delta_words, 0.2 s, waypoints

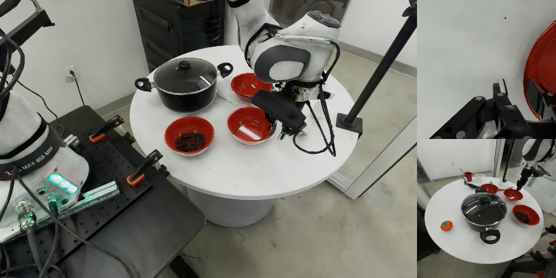R 198 509 458, -7 100 2, -67 -6 74, 30. Camera 574, -2 76 66, 100 3 0

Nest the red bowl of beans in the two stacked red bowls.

R left 8 up 38 near 4 tipaway 1 tipleft 1 open 1
